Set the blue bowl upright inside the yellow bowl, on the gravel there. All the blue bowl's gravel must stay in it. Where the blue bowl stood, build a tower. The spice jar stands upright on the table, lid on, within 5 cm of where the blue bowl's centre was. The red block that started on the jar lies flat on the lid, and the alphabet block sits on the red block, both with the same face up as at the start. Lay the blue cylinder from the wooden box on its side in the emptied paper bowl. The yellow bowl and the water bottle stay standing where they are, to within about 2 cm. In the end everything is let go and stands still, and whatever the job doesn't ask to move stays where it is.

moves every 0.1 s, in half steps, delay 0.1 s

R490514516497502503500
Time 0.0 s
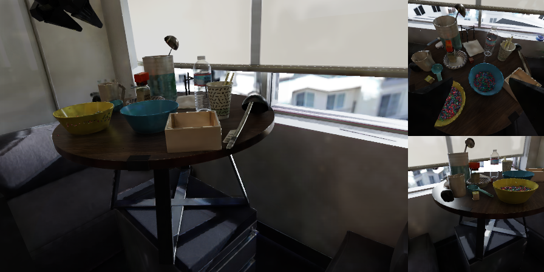C522 R431486411545564563582498443087

R480528533496504505500
R465550557493510508494
R455564573490514511494
R446576587486514514491
R445576589488516515492
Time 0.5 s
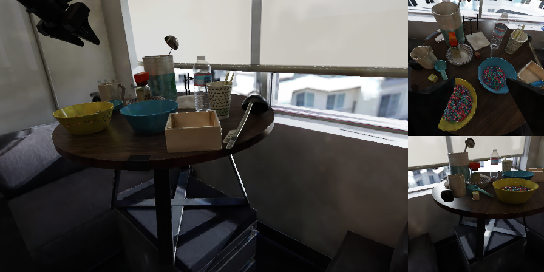C522 R423497423544571555579499439077

R442578592489516513489
R444578592489516513494
R444578592486514514489
R444578591488514515495
R443582590486516514495
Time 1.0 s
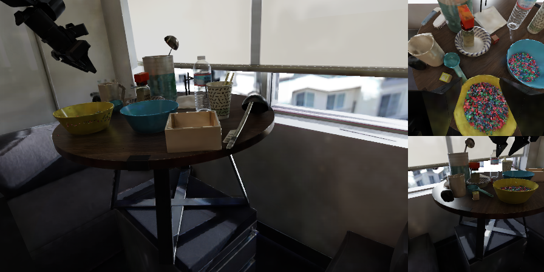C522 R408517446542581541570500429054

R442580592487516512500
R447572583490514511500
R455564573490514509500
R469546551493510508500
R477530534496506505500
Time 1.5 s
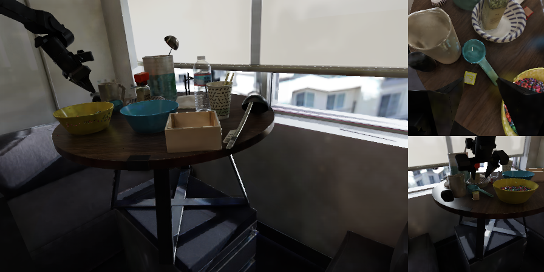C522 R396536466538588527561498421051

R490514516
R498504506
hold
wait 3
R501524504
R501546509500496500500
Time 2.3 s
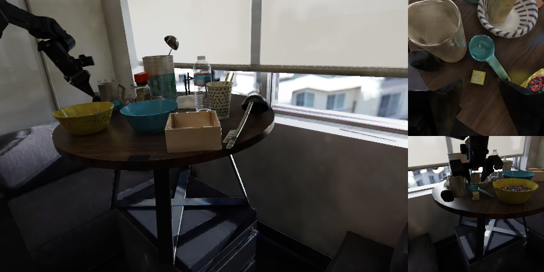C522 R393539469537589525560498420051

R505566510
R511574512
R509556512
R506534506
R501512503500500500460
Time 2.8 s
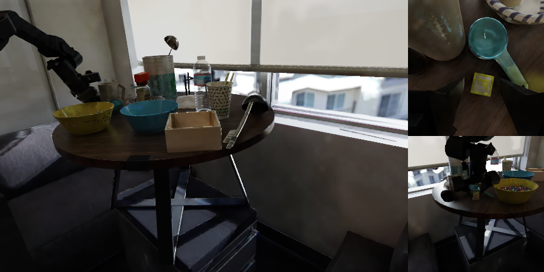C522 R395553471537589525561498421051

R500504500500500500460
R500502500500498500464
R500502500500498500476
R500500500500500500477
R500500500500500500477
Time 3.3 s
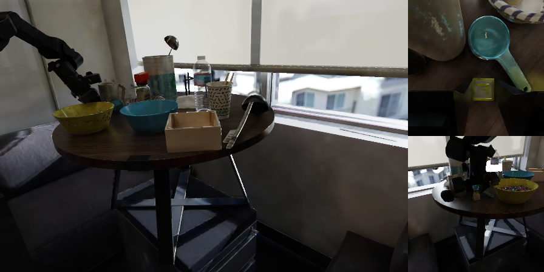C522 R395554471537589526561498421025

R500486500
R500470500
R500446500
R499428502
R502432501
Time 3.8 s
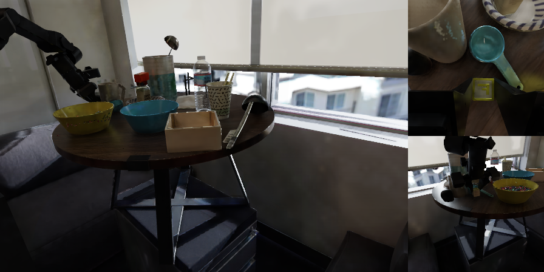C522 R395547472537590526561497421025

R500444500
R500470500
R500492500
hold
hold
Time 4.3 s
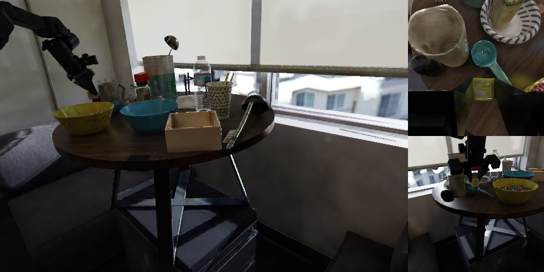C522 R395538472537589526561498421025

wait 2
R512490483
R523482466
R544472437500498500490
R557470416500496500490
R567478401500494500490
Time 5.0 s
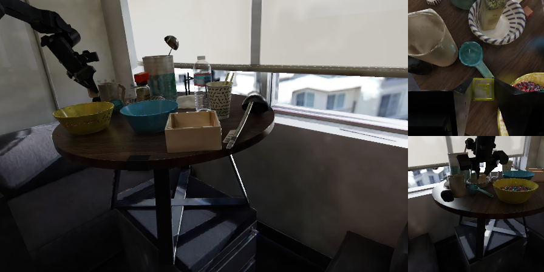C522 R400535465536590526562498421024

R569484395
R571494389500494500490
R569496389502494501490
R570500387500494500490
R570500387500496500490
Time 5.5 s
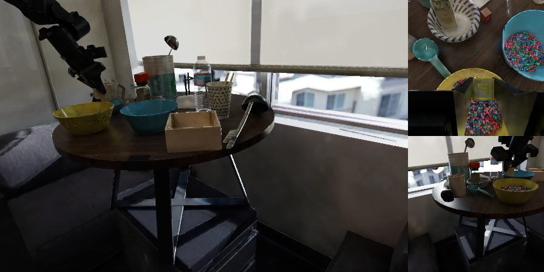C522 R419531436534590528565499424024

R570500387501496498490
R567504388501494498490
R571508391502494501490
R572514392500494500490
R580528401
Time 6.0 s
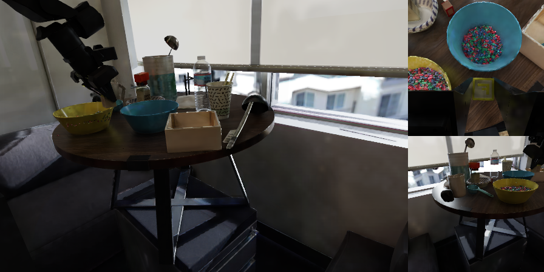C522 R437532408533589531568500427024

R585538409
R572554430500498500490
R553566451
R528574476
R512576489
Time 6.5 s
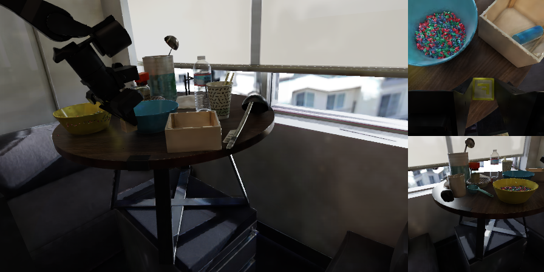C522 R454544390532589532570500428024

R500554500
R499532502
R500514500
R500504500
hold
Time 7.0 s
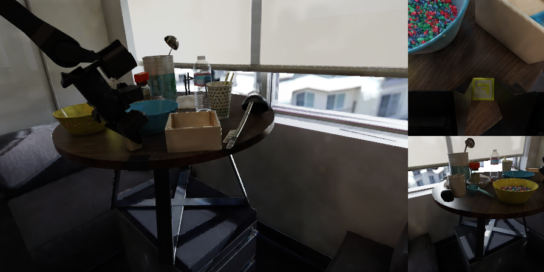C522 R455554389532589532570500428024

hold
hold
R499498502500498500521
R502500501500498500521
R502500501502500501519
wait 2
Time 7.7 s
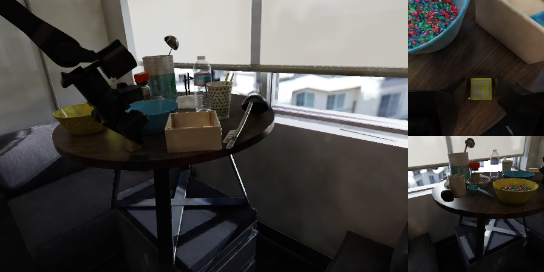C522 R455554389532589533570501429044

hold
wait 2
R497482497
R492464493
R491442495501504503500
R491428497504508506500
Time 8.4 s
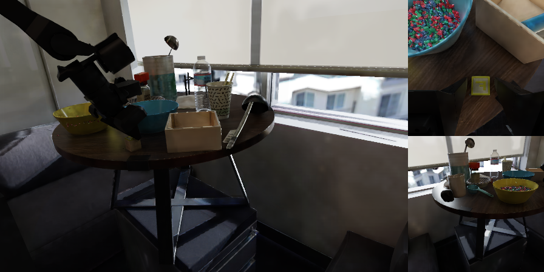C522 R454550389532589533570501429042

R499438515513524517493
R506456530520538528493
R512470543524548534492
R514474545525550537500
R512482543522544533500
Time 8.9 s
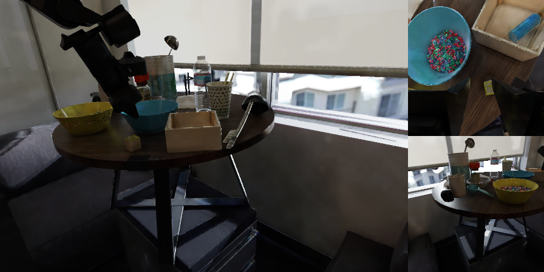C522 R455537395524590537545523414030

R512486538519540530500
R508490526513528522500
R505492517508518513500
R502496507504508506500
hold
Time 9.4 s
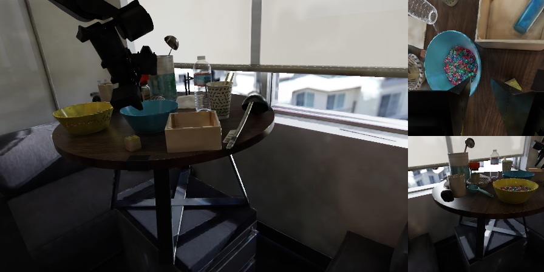C522 R458534402517589542516539409031

hold
hold
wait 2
R504524508500500500495
R508546513500500500495
R510568525
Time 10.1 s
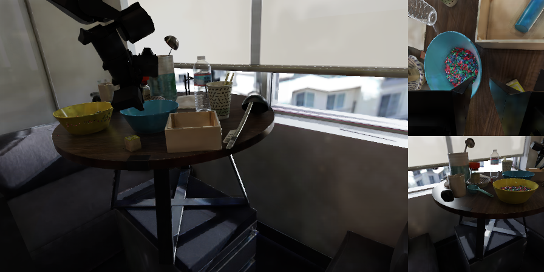C522 R458536403517589542515540410025

R516572531
R510556525
R507532515
R504512506500500500475
R501504503500498500475
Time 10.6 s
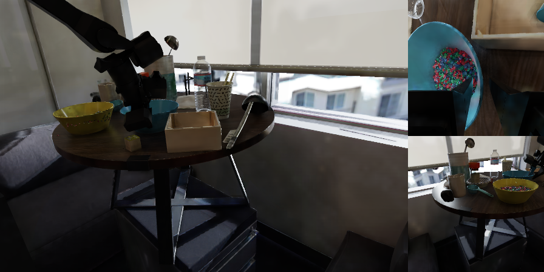C522 R460549408517589542515540410018

R500500500500500500490
hold
hold
hold
R498484499502500501499
R498466499506500502499
